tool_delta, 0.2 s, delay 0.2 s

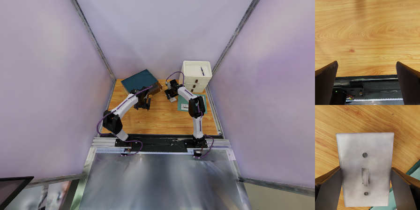R 140 894 622, -24 88 41, 87 1 50, 69. L -136 809 433, 1 97 24, 99 1 -10, 85. Camera 954, 0 86 50, 100 0 0

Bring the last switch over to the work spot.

R499495494499501501487 L500500500500500500500
